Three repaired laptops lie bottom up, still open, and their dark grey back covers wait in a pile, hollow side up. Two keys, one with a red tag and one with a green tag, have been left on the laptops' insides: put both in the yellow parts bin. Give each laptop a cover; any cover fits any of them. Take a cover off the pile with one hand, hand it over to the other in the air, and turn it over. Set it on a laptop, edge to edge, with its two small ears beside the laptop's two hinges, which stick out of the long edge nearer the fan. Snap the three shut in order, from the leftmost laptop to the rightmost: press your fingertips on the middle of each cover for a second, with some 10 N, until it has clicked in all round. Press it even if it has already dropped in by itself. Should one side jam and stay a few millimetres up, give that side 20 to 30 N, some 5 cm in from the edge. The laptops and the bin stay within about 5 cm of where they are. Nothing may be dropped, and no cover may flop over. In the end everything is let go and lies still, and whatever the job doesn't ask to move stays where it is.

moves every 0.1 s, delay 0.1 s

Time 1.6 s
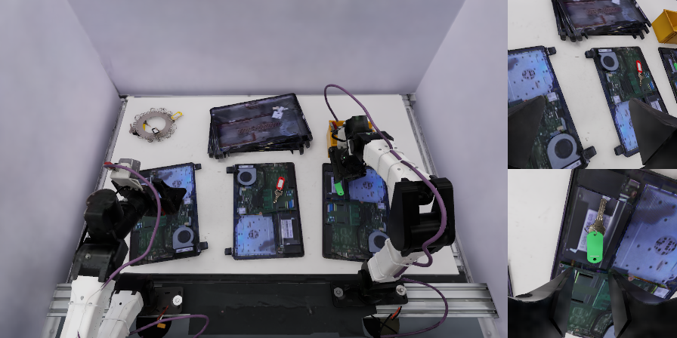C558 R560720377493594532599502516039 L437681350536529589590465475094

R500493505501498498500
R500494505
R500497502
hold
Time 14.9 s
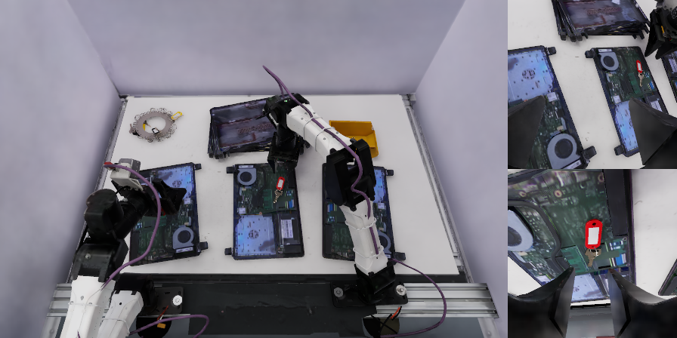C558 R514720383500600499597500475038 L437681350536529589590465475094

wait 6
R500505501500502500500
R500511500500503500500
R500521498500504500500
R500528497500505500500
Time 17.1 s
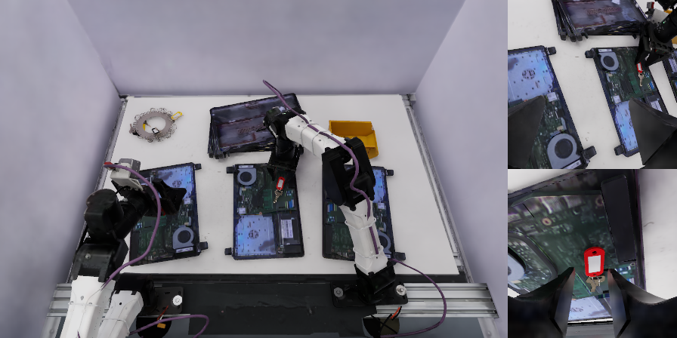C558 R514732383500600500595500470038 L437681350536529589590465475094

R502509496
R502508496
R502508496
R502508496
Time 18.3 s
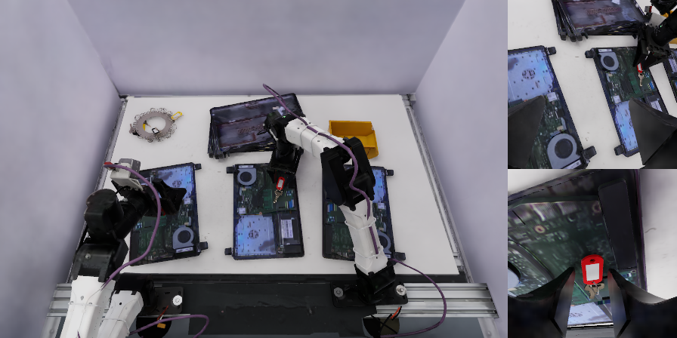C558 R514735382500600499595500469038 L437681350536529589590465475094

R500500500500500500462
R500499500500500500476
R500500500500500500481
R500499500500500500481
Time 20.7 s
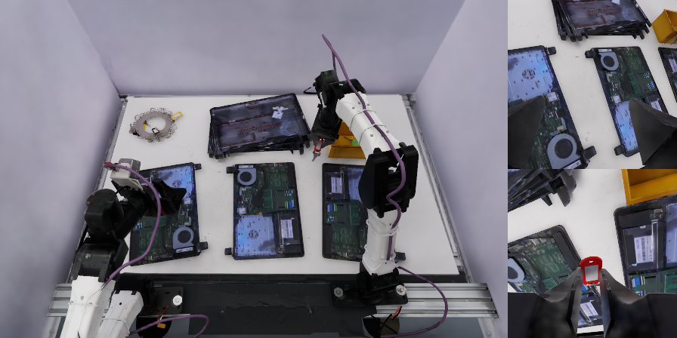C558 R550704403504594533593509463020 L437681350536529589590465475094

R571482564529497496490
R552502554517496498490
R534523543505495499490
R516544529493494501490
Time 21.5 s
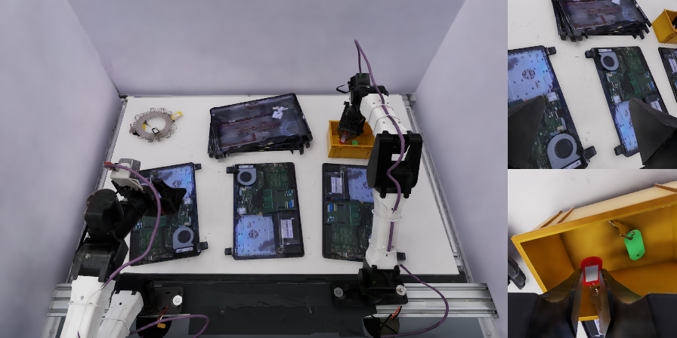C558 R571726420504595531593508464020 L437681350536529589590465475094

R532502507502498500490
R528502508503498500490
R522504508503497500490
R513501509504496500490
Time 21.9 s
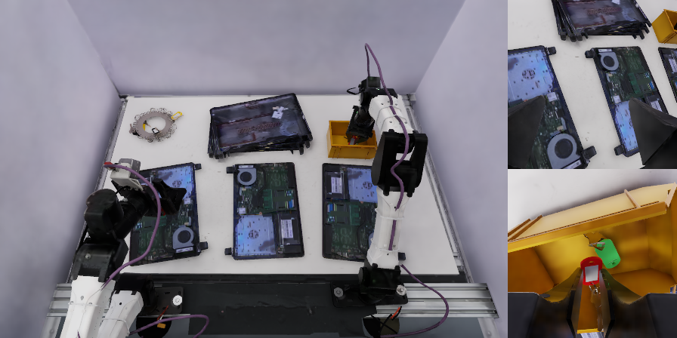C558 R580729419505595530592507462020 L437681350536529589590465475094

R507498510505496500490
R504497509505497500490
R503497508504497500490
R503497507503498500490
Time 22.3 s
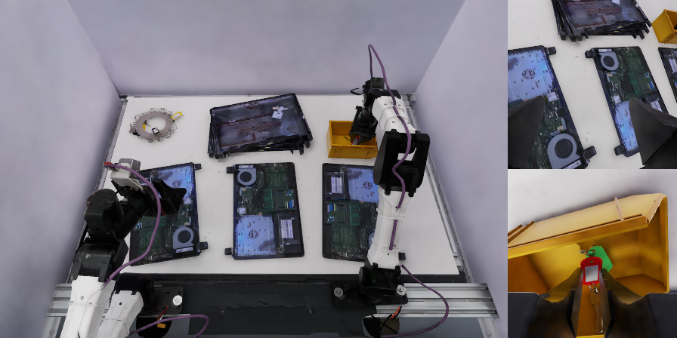C558 R581729419504595531593508463020 L437681350536529589590465475094

R503496507503498500490
R502496507503498500490
R502496506503498500490
R502497505
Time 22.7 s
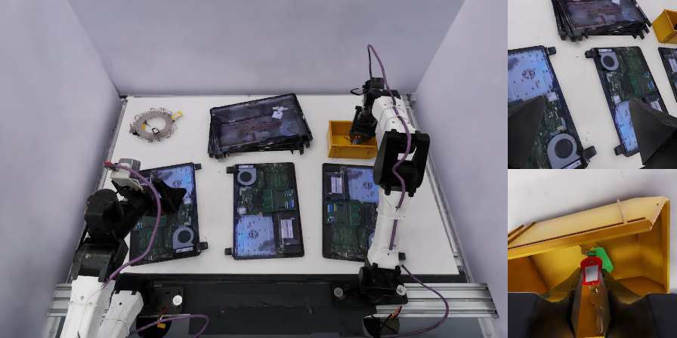C558 R581729420503595532594508466020 L437681350536529589590465475094

R502497504
R502497502
R501498501
R500498501
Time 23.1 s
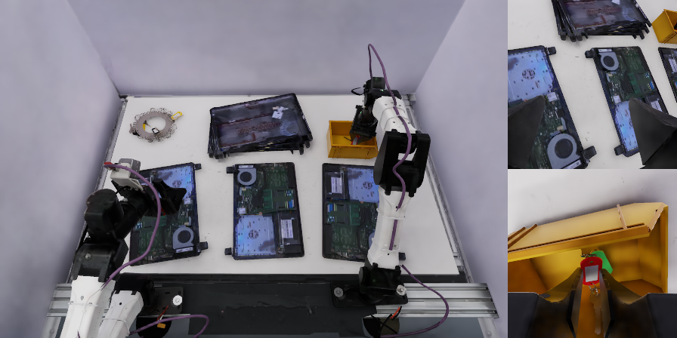C558 R582729421503594533594509466020 L437681350536529589590465475094

R500498501
R500498501
R500498501
R500498501
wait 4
R500500500500501500517 L503497504500502502460
R500500500500501500517 L505493509499504503460
R500500499500501500516 L512483522499510508460
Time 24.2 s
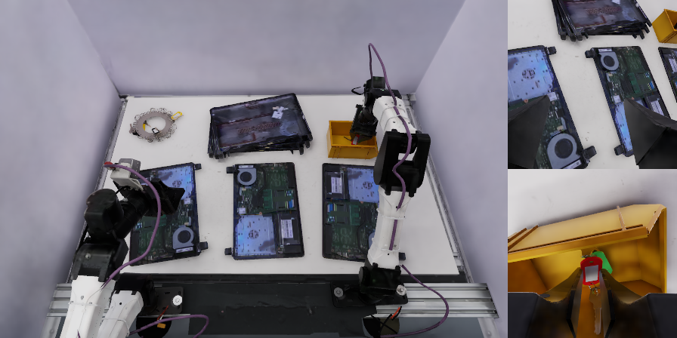C558 R582728421503594534594509467034 L438682351536531588590464475056

L519470533500515513472
R500494499501500500500 L529456545501523518477
R500488498503500500500 L535452551502528521488
R500471496507500500500 L539464556502531522500
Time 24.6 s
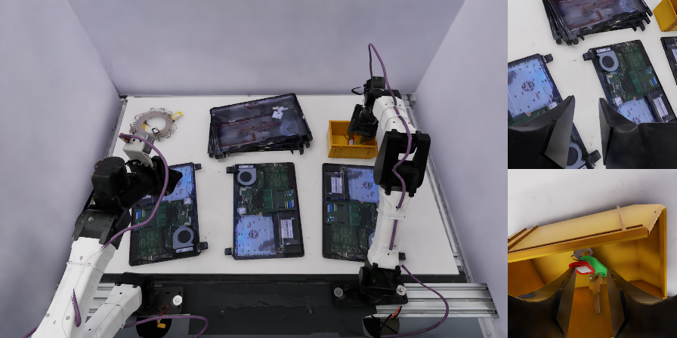C558 R582728421503594534594509467036 L444673365545540580589475463029

R499454494510500499500 L542479556502532522500
R494432486515498499500 L545499552501533521500
R490417482520495500500 L547508551502533519500
R479417470520490501500 L547517549502532517500
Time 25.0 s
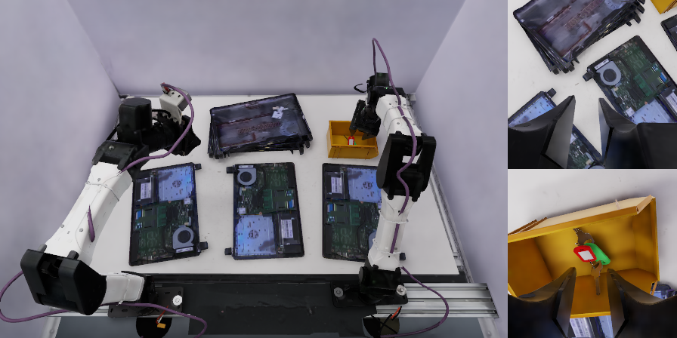C558 R581711417503589545594512469036 L460673389557554562576493436028

R472424463520485502500 L547522548503532515500
R466435458518481502500 L547531541503531513500
R460443456516478502500 L547538534503530511500
R457449452517475501500 L547546526503529509500
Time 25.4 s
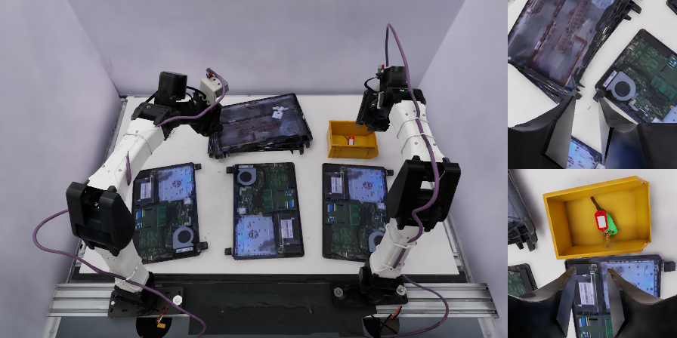C558 R573689405495579561597519485036 L473686405564562545557502418028

R457453448518474501500 L547550523503529508500
R458459441518474500500 L546550523504528506500
R459461439520473500500 L546550524504528506500
R459467436521472499500 L539545518503524504500
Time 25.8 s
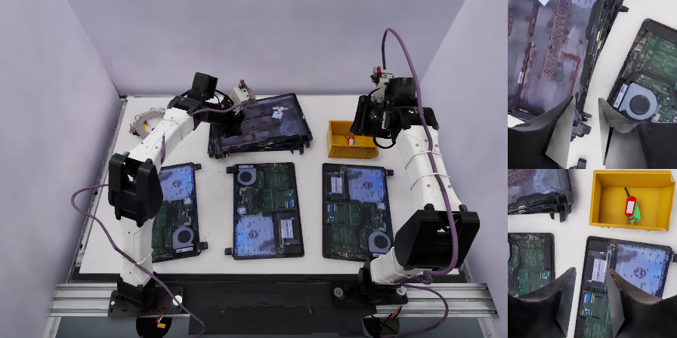C558 R564675389482568571598520507036 L485704414567567532538506408028

R460474434521472499500 L532541512503520503500
R462483432522471498500 L519530500501514501500
R463491432523470498500 L511517496501510499500
R466498438522472497500 L508501495502507498500
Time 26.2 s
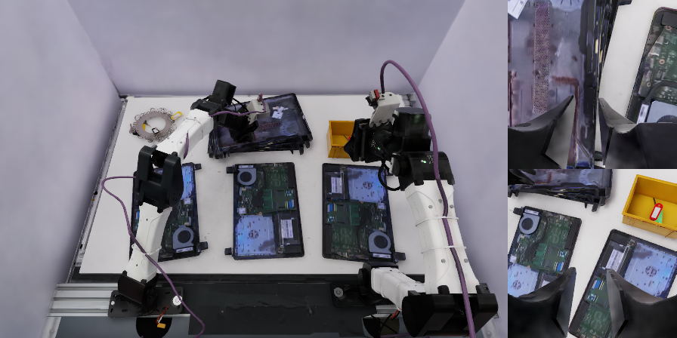C558 R554667366464551578593514534036 L491718417567570523525508404028

R469501445520474497500 L508495495502505497500
R475502462515479498500 L507495495501504497500
R481504476511484498500 L507495494500504497500
R487508490505489498500 L507494494500504497500
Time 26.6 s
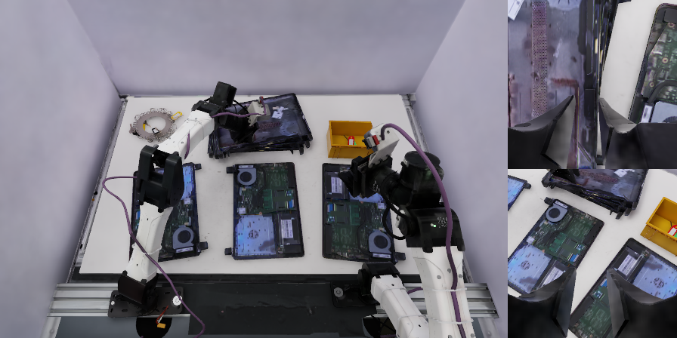C558 R547664350450536579585503552036 L491719418568570524524510403028

R490508497502492499500 L507493494500504497500
R493506500501495499500 L506494495500504497500
R494506501501496500500 L505494496500503498500
R495506502501496500500 L503495497
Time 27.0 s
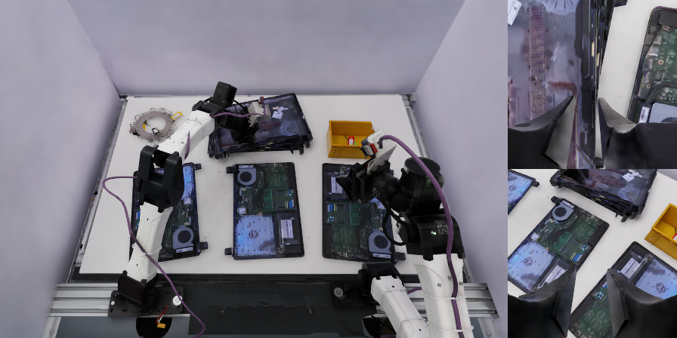C558 R545664349448536577583502555036 L493718417570568521521509403028

R495507502501496499500 L501496498
R496506501500497499500 L500496499
R497502501 L499497500
R498501501 L499497500
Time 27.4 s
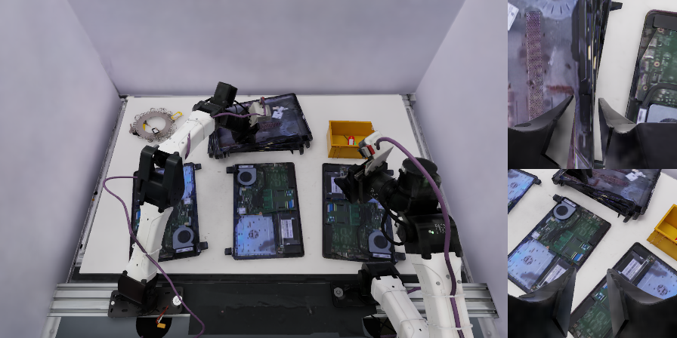C558 R544666349446536576582501558036 L493718416571568521520509402028

L499497500
L499497500
L499497500
L499497500
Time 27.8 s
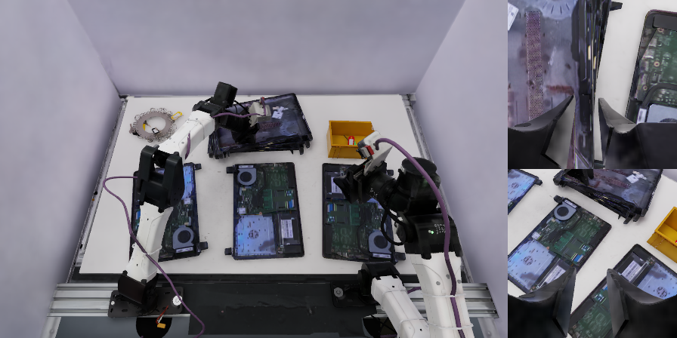C558 R544666350445535576581501558036 L493718416571568520520508402028

L499497500
L499497500
L499496501
L499496501
L499496501
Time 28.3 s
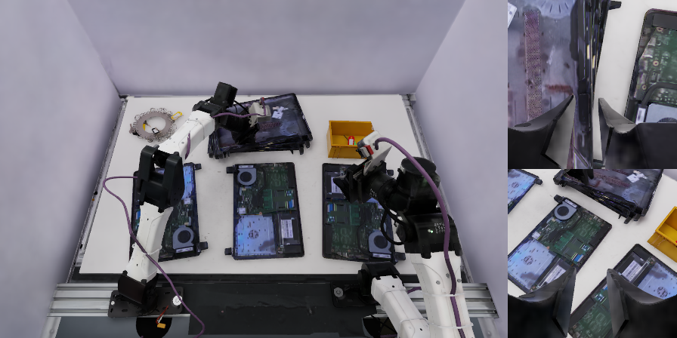C558 R544666350445536576581501558036 L493718416570568520520508402028

L499496501
L500496501
L500496501
L499498502
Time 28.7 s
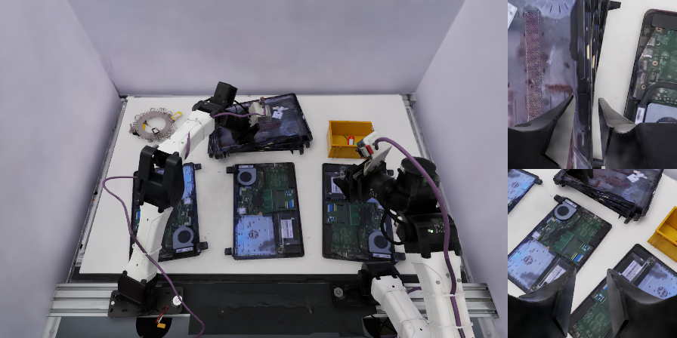C558 R544666350445536576581501558036 L493717416571568521520508402028

hold
L499502501
L499502501
L499506501
L500510501498500500500
L500517501496500499500
L500523501495500499500
L501524501494500499500
L503528500493500499500
L503532500492500499500
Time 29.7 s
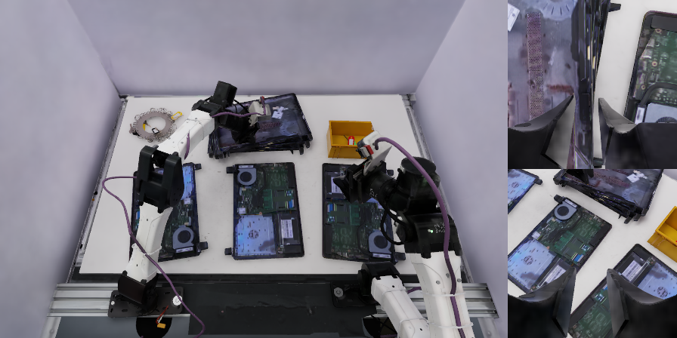C558 R544666350445536576581501558036 L494717417571567521520509402028

L501535498491500499500
L501536497491500499500
L500531497492500499500
L500530498492500499500
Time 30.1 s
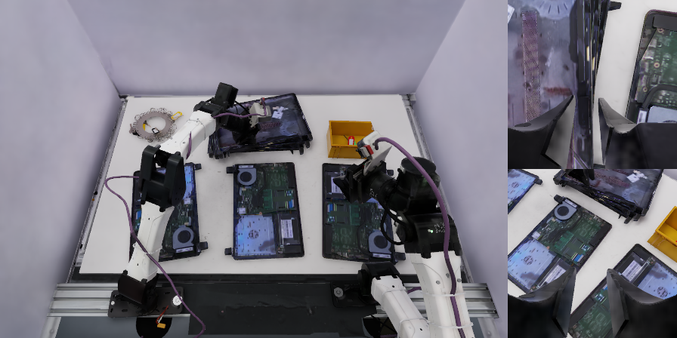C558 R544666350445536576581501558036 L494720416571568519520506402028

L500532499492500499500
L500534499491500499500
L499533498491500499500
L498528498492499499500
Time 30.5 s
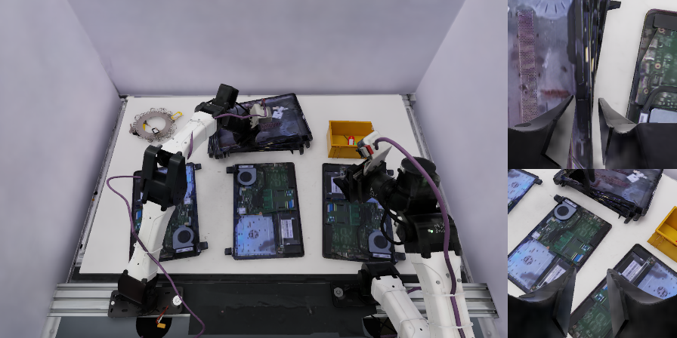C558 R544666350446536576581501558036 L495722417572568517519505402028

L497525497493499499500
L497523498493499499500
L497523498493499499500
L497523498493499499500
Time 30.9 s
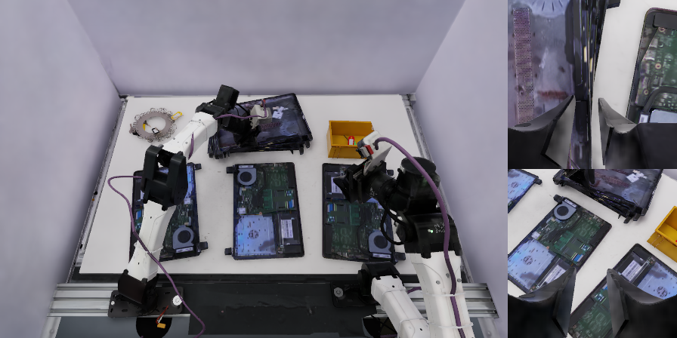C558 R544666350446536576581501558036 L495723416572567517519503402028

L497521499494499500500
L498516499496499500500
L500506500
hold
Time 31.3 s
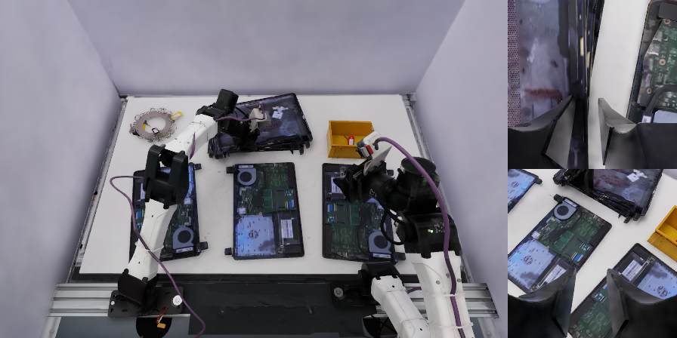C558 R544666350446536576581501558036 L494729416572568514520498402028

hold
hold
L501500500501500500472
L501500500501501500472
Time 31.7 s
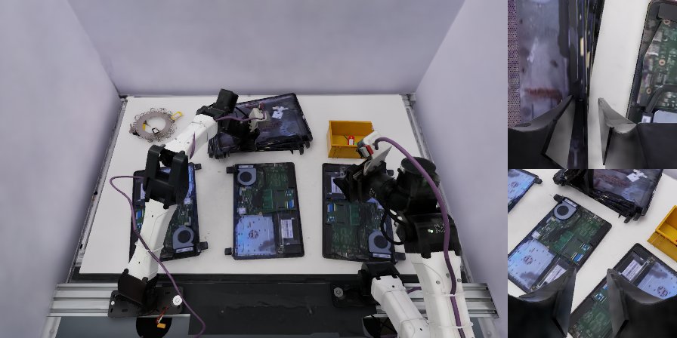C558 R544666350446536576581501558036 L494729416572568514521498402018

L501500500501501500483
hold
hold
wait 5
R500499500501500500511 L500498498499500501498
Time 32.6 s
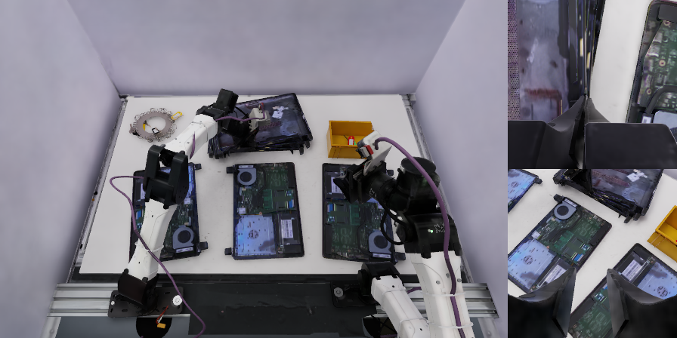C558 R544666350446536576581501558036 L494728416572568514521498402002

R500499500501500500511 L499496496
R500499500500500500507 L499490491496498501498
L497484487494497501498
R499498502501498498500 L496475479491494501498
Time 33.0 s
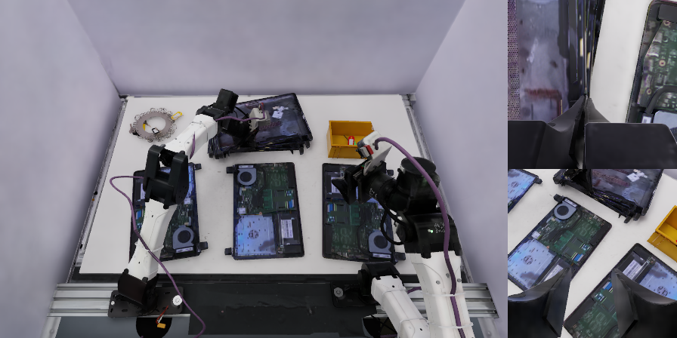C558 R544666350446536576581501558046 L494728416572568514521498402002

R497497504502496496500 L494465471487492501498
R492495509504491490500 L492454460480489499498
R488491514506486485500 L492445455476486496498
R484484521509481479500 L493439450473485493498
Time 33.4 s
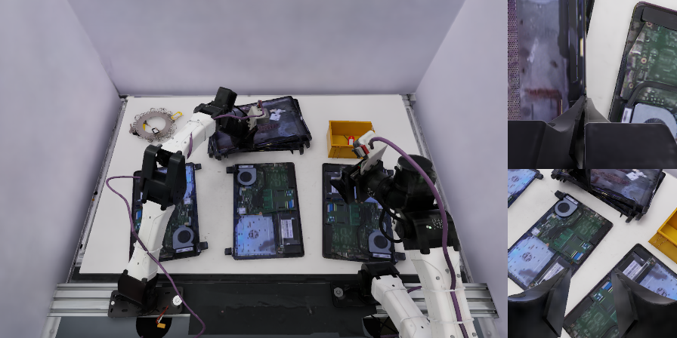C558 R541667352442541570575495566046 L492721408571570509529482406002

R483480525513477475500 L494434449471484490498
R479481526515474472500 L495429449471485487498
R477484525516472471500 L495427449470485485498
R473487525517471471500 L492427451469485484498
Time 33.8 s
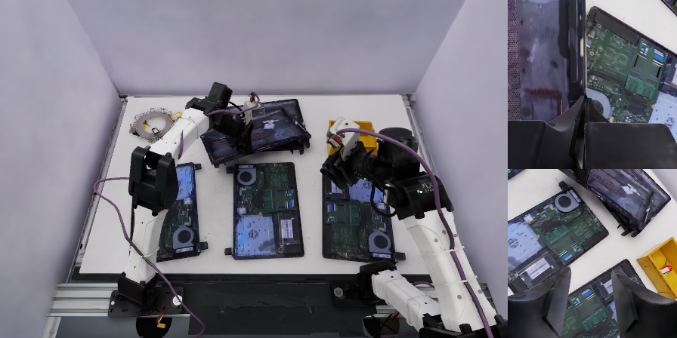C558 R534664359436549559555475580046 L491709396575566502538459417002

R472489525518471472500 L490427454469484483498
R470493524518470473500 L488429456471485484498
R468492522519469475500 L489431455473487484498
R464495521519468476500 L490434459479490486498
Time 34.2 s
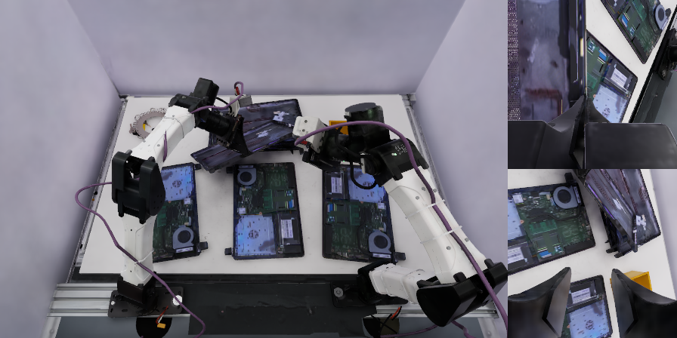C558 R522664368434560546520455587046 L488694385582557497544434438002

R461499519518467477500 L491438462484493487498
R458503517518466478500 L492446467490495489498
R457504517518466479500 L493454471493497491498
R463509517515472483500 L494464477495498493498
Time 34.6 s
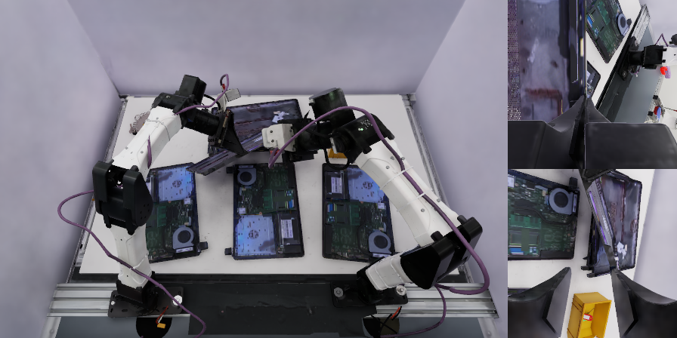C558 R508667374435568533480443579046 L486681377587550496542424449002

R470512518512478487500 L495470483497499494498
R479516517509487492500 L496478487498499495498
R484516518507492496500 L496482489498499496498
R485515519506495499500 L496482490499499497498
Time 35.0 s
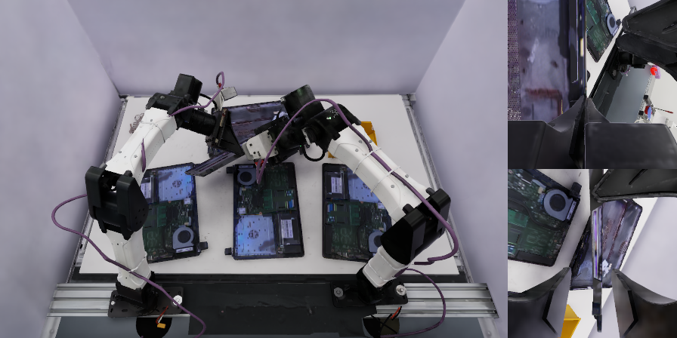C558 R500674378438574526459442570046 L485679375587548496541422452002

R484519521505497501500 L496481491500500496498
R484525521503498501500 L496480491500500496498
R484527521 L496480491501500496498
R485520519 L497482492501500497498
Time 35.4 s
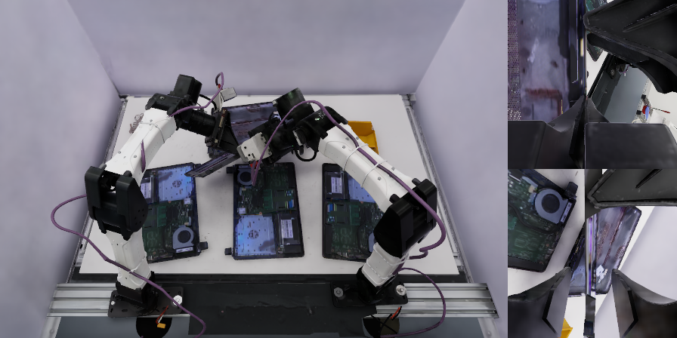C558 R496682383438574526458441569046 L485677374588547496540422452002

R487514516503499502500 L498487494
R491506511503499502500 L500495496
R494502506 L501503500
R496500504 L500505502
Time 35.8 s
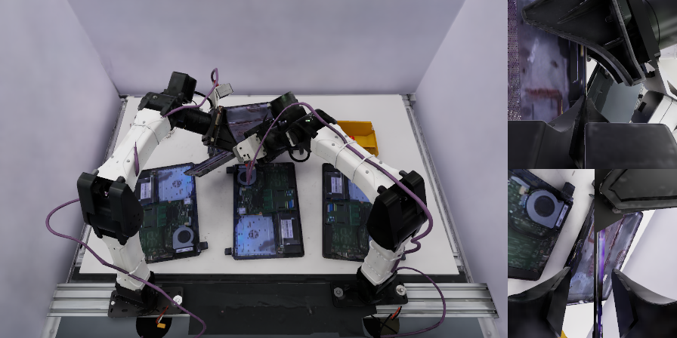C558 R494685387437573527458439568046 L484672372589545496538422451002

R497500502 L500505502
R498501502 L500505502
R498501501 L501505503
R499501501 L501505503
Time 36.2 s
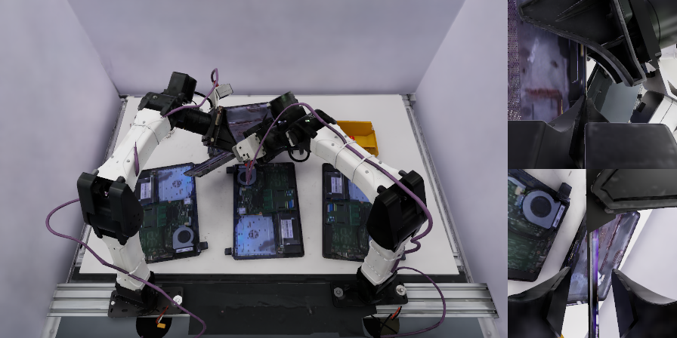C558 R493685387437572527458438567046 L484672372589545496538421451002

L500505503
L501505503
L500504503
L500504502
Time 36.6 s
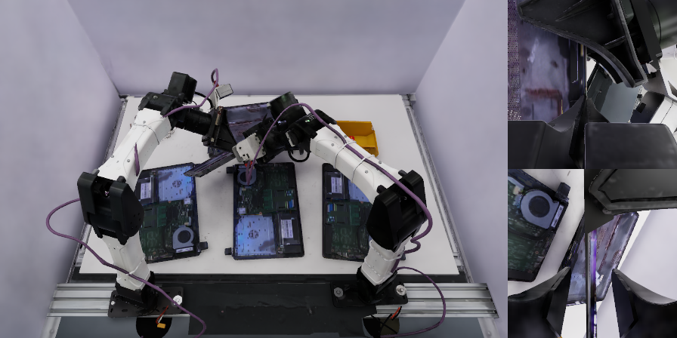C558 R493685387437572528458438566046 L484673372589545496538421452002

L500502502
hold
hold
hold
R500500500499500500460
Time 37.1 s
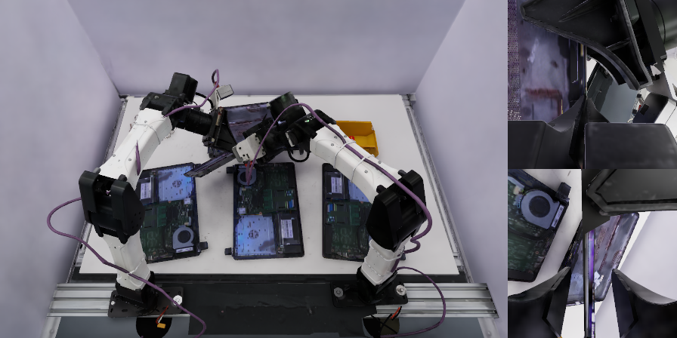C558 R493686387437572527458438566040 L484674372589545496538421452002

R500500499499500500460
R500500500500500500467
R499498500
R499497500
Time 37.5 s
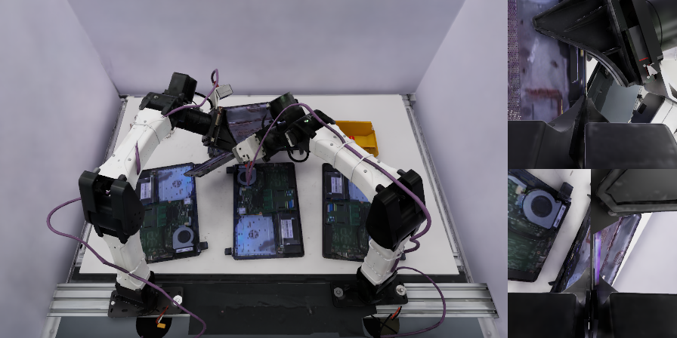C558 R493686387437573527457439567002 L484674373589545496538421452002

R499497500
R499497500
R499497500
R499497500
R499497500
R499497500
R499497500
R499497500
R499498500
R499498500
R500497500
R500498500
R500497500
R500498500
R500498500
R500498500 L500499500500500500534
R500498500 L500499500500500500534
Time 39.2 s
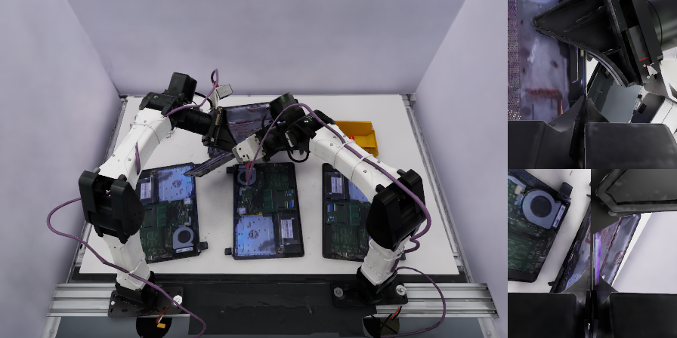C558 R493686387437573527457439567002 L484674373589546496538421452007

R500498500 L500499500500500500529
R502498501
R502498501
R502498501
